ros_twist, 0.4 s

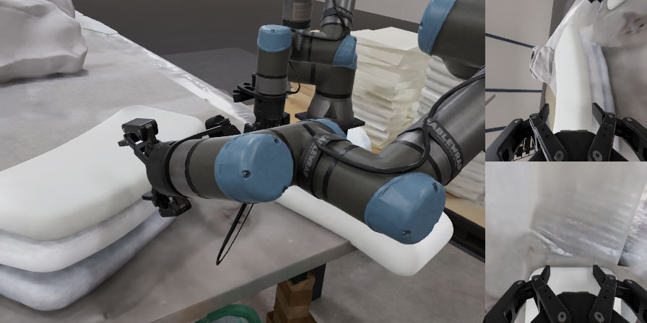R 394 -185 26, 0 0 -100, -98 -19 0, 88. L 833 35 203, 7 -91 -40, -22 38 -90, 88. Camera 1096 674 563, -53 -72 -45, -82 57 5

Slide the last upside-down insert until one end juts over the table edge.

right_twist: {linear: {x: -0.011, y: 0.058, z: 0.001}, angular: {x: 0.00, y: 0.00, z: 0.00}}
right_gripper: {position: 0.088}
left_twist: {linear: {x: 0.000, y: 0.000, z: 0.000}, angular: {x: 0.00, y: 0.00, z: 0.00}}
left_gripper: {position: 0.087}
